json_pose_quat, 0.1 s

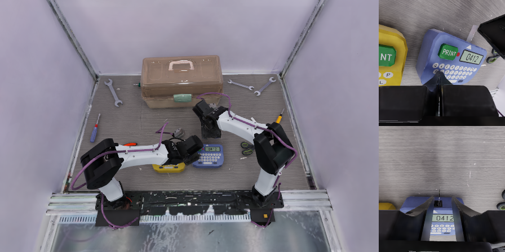R 290 -105 68, 37 -4 -93, 3 -100 5, 34. L 189 -36 59, 48 -30 -82, 32 -81 48, 0. Camera -171 -9 972, 50 1 -87, -1 -100 -1
{"right": {"position": [0.290, -0.105, 0.068], "rotation": [0.022, 0.982, 0.021, 0.185], "gripper": 0.034}, "left": {"position": [0.189, -0.036, 0.059], "rotation": [0.210, 0.929, 0.220, 0.209], "gripper": 0.000}}

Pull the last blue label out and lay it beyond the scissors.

{"right": {"position": [0.286, -0.093, 0.063], "rotation": [0.009, 0.984, -0.005, 0.178], "gripper": 0.035}, "left": {"position": [0.178, -0.016, 0.040], "rotation": [0.184, 0.938, 0.214, 0.202]}}
